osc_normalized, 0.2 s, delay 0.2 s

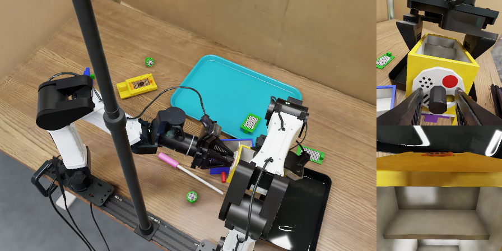R 239 -202 163, -9 16 -98, -97 -26 5, 70. L 218 -120 183, 24 -95 -19, -92 -29 25, 34. Camera -259 -285 1067, 48 29 -83, 51 -86 -1

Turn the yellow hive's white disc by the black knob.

[0.000, 0.000, 0.000, 0.000, 0.000, 0.000, 0.36, 0.002, -0.001, 0.014, -0.008, -0.006, 0.002, 0.93]
